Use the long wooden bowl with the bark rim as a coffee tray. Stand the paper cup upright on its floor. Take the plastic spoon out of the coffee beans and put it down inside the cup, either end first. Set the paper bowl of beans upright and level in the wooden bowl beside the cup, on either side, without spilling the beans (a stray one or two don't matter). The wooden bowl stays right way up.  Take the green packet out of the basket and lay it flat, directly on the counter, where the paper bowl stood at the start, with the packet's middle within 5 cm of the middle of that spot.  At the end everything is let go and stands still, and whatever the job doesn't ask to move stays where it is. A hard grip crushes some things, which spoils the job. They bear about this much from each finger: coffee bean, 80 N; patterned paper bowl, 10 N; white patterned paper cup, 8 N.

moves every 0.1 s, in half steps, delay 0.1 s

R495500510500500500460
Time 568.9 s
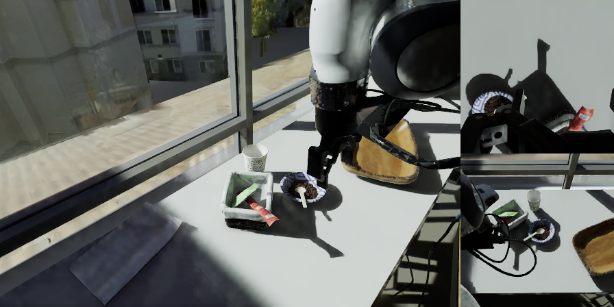C534 R548594358514599503427512432088e643485314

R488500521500500500460
R470498551500500500460
R454496582500498500460
R430496622502498502460
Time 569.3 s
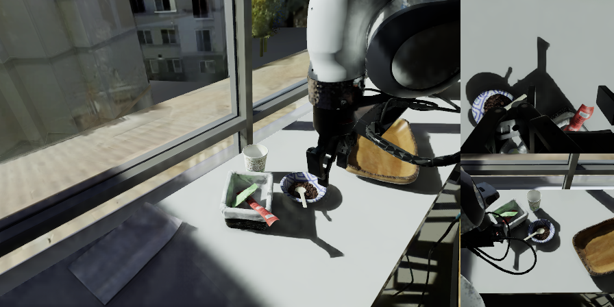C534 R547594360513599503427512433061e641486315

R414498651502496502466
R399504669502494500476
R392510677502494500486
R388518680502494500500
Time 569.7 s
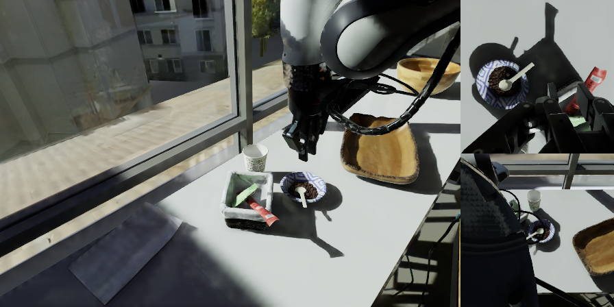C534 R536592379511599505427512432024e631487325

R388522678502494500500
R390530677502494500500
R392538675502494498500
R400556673500494498500
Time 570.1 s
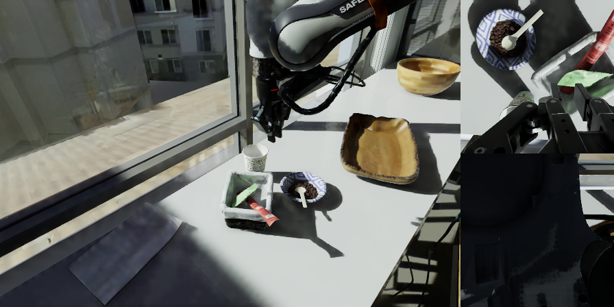C534 R521595404508599507428511431022e615495341

R403570668500494496500
R418596653500494496500
R429614638502494496500
R450622606502494496500
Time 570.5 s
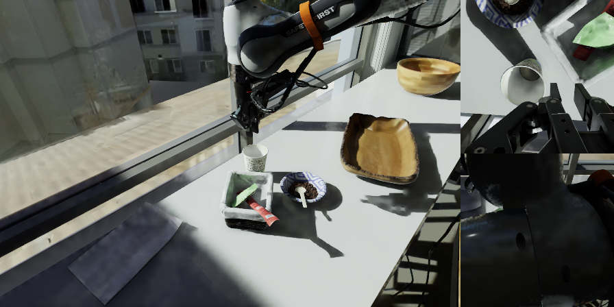C534 R509606427507599508429511430022e601510356

R466618579
R478588554
R485560539
R490526529
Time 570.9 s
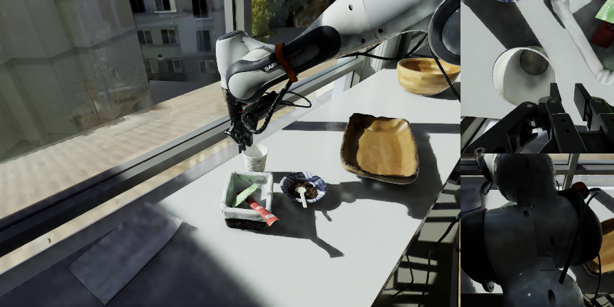C534 R504624436509599507430511430022e593524364

R494504521
R497494518
R499492514
R501496514
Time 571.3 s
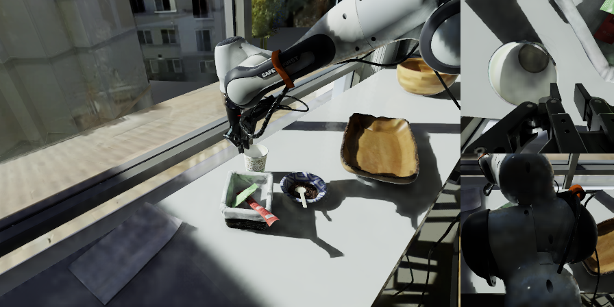C534 R503626438508599508430511430022e591527365

R503498512
R503500510
R503500508
R500502504
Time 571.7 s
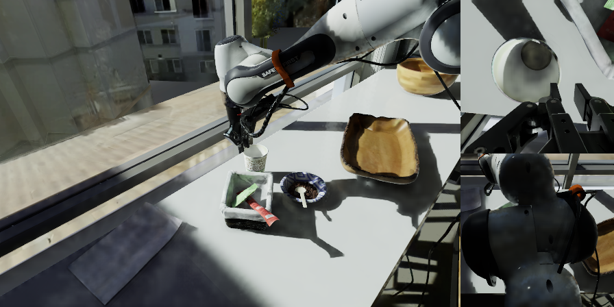C534 R503626439509599509431512429022e591527365

hold
hold
hold
hold
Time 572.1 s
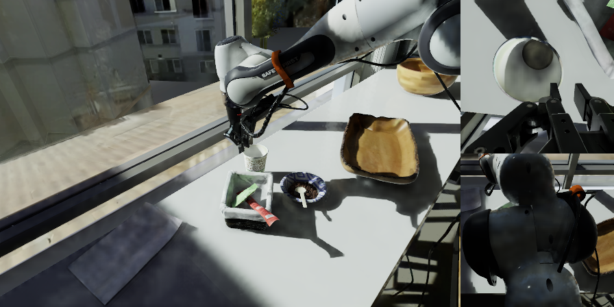C534 R503626440509599509431513429022e591528366

hold
R510518495
R521538490
R523554492
R526562494
R522562496
R516560497
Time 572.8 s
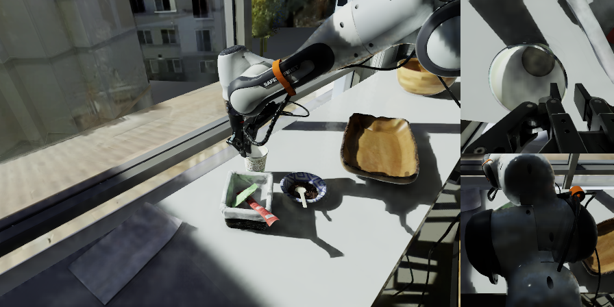C534 R505633439509599509431513428022e591529366

R512540497500502502485
R510522495500502502485
R508508495500502502487
R507500493
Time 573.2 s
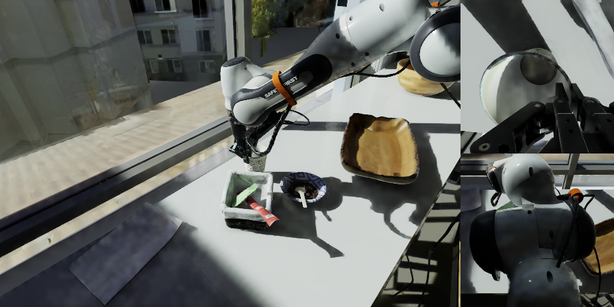C534 R506640440509599509432512428009e591531367

R507498493
R507498491
R509498493511502489500
R510494495522502478500
